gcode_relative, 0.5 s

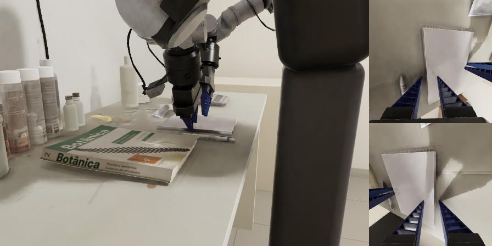R 240 -279 20, -1 43 -90, 2 -90 -43, 36. L 237 -132 21, 4 -44 -90, 1 -90 44, 38. Camera 15 656 244, 29 -92 -26, -95 -30 0

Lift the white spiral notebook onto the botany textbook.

T1 G91 G1 X-0.1 Y9.4 Z1.9 A0.0 B0.0 C0.0 S38.1
T2 G91 G1 X0.3 Y-10.5 Z1.0 A0.1 B0.0 C0.0 S38.0
